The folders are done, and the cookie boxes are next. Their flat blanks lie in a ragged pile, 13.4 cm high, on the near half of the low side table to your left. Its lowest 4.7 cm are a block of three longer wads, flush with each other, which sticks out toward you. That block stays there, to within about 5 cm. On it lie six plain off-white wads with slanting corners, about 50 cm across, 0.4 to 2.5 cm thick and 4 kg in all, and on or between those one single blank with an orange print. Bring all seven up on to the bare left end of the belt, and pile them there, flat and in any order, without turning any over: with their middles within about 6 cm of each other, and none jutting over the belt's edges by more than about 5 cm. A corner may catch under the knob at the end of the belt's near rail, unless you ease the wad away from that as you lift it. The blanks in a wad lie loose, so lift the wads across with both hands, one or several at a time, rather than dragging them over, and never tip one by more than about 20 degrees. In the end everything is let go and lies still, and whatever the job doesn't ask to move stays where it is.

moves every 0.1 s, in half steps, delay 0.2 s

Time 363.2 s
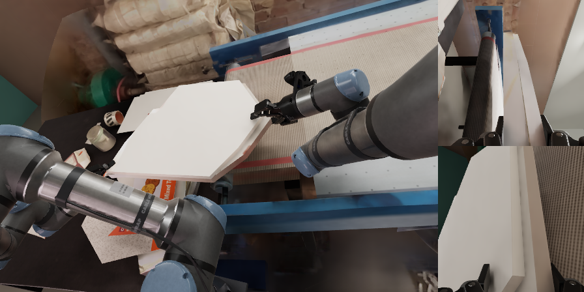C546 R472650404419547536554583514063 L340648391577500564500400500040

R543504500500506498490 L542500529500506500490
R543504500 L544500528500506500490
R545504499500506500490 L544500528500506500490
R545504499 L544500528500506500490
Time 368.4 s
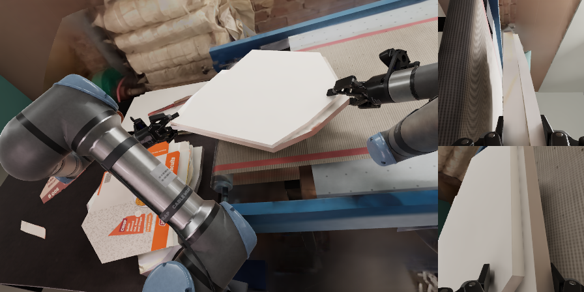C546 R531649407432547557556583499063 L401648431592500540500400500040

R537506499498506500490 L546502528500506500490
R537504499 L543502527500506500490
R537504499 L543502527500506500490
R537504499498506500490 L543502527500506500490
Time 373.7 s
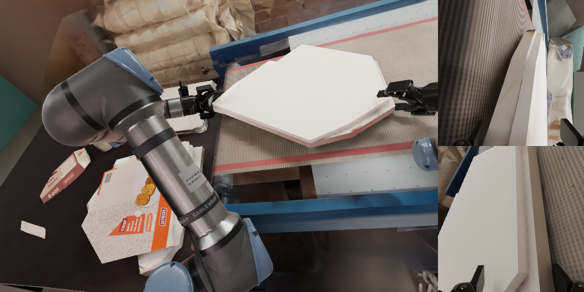C546 R565663403442548566556582489074 L442660453591534522533406509081

R516476482502500500514 L488512501495498530500
R515468484500500500514 L479506499496498517500
R511462487500500500514 L472500496498498509500
R509462487500500500514 L474498494
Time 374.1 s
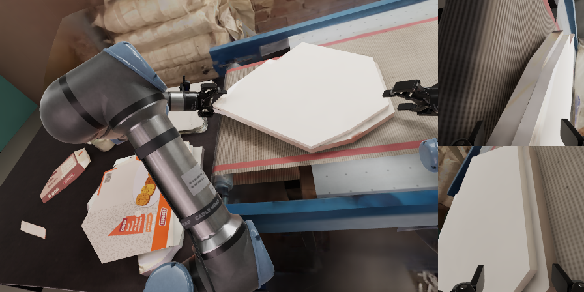C546 R568661401442548566556582490074 L442663454584550521549414513081

R508460490 L472496494
R504458493 L472496494
R503454495 L471498492
R503450497 L469498493
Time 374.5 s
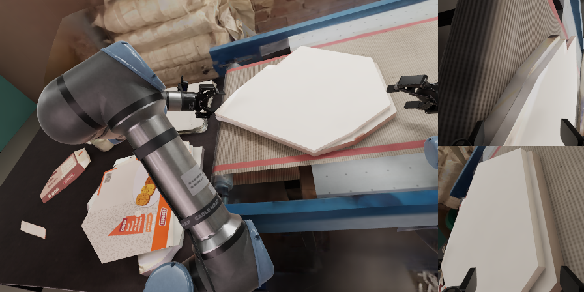C546 R569656399442548566556582490088 L439663453582553521551415514081

R501450498 L469496493
R501460498 L474496496
R501460498 L476496495
R500460500 L477496497
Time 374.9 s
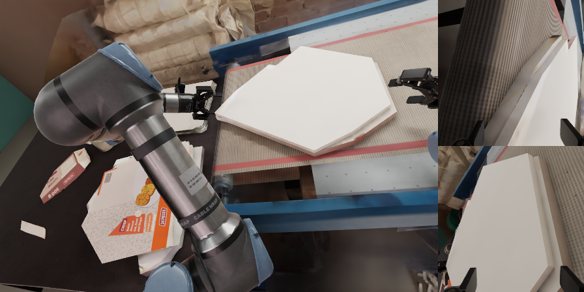C546 R569651399442548566556582490088 L436663452582553521551415514081

R500456500 L476498495
R500452500 L474498496
R500450500 L474498496
R500450500 L474496496
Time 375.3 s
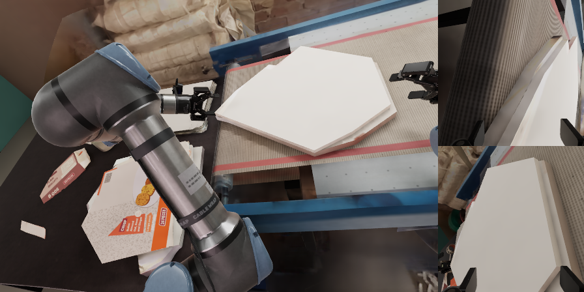C546 R569646399442548566556582490088 L433663451582553521551415514081

R498450500 L476494495
R497450503 L476492495
R495448505 L478488495
R494448508 L479486497
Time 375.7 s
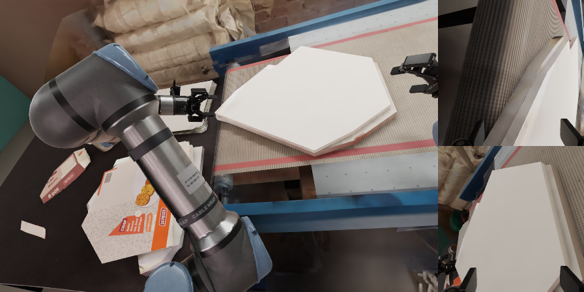C546 R569641399442548566556582489088 L431663451582553521551415514081

R492448508 L479486497
R492448508 L479486497
R487424513 L470462495
R482402519 L463438492
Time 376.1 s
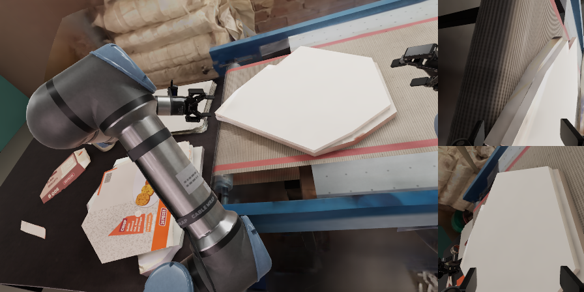C546 R569635399442548566556582489088 L429662450582553521551415514081

R474384529 L463396492
R468376537 L465364492
R472402529 L474384494
R478432522 L483414496
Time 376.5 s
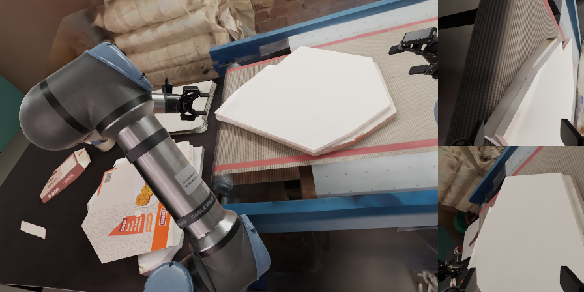C546 R567625401442548566556582489088 L425656449582553521551415514080

R486458512 L489448498
R491478506 L494472499
R495488503 L496488501
R497492503
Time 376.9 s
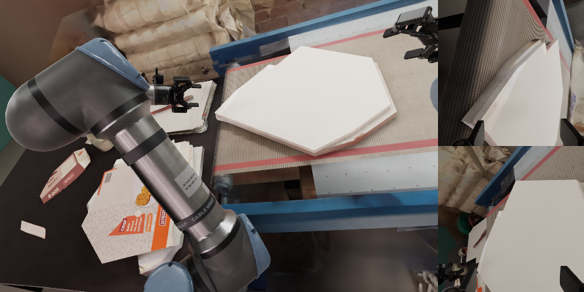C546 R565616404442548566556582489088 L423644449582553521551415514080

R499494502 L498506500
L500510500
L500510500
L502510500
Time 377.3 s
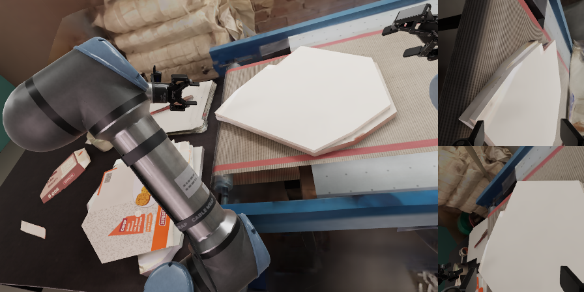C546 R564614405442548566556582490088 L422642449582553522551415514080

L502510500
L502508500
L502504500
hold
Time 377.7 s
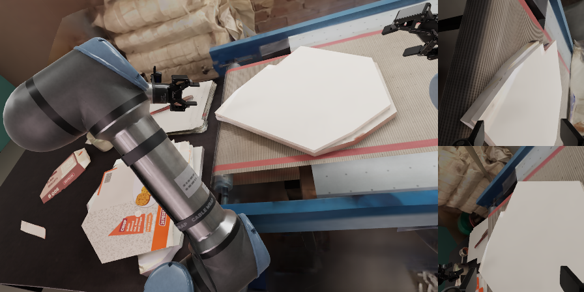C546 R564614405442548566556582490088 L422643449582553522551415514080

hold
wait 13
L484506504499500502500
L441526512494496510500
L372556523486490520500
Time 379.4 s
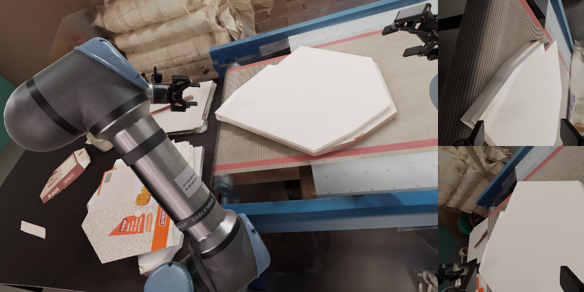C546 R564614405442548566556582490088 L422643449582553522551415514080

L285594529475480533500
L307584526478482528500
L238608522470474538500
L295584512476480528500
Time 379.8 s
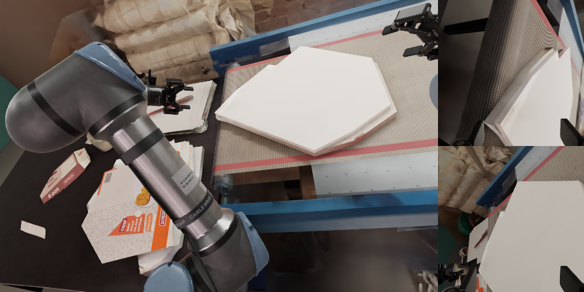C546 R564614405442548566556582490088 L409648451577560522556420519080

L219610504468470539500
L279588498475476531500
L195616481467464541500
L261590480473472533500
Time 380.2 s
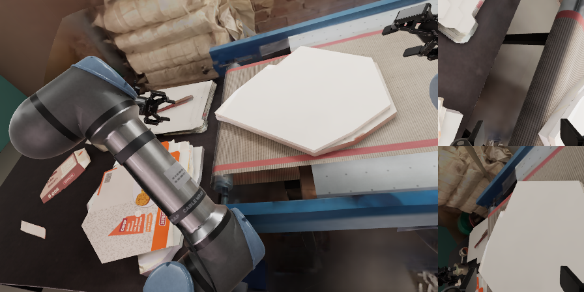C546 R564614405442548566556582490088 L381659454566572522564431534080

L176616455465458543500
L248590460473466533500
L311568466479474526500
L246584438473464533500
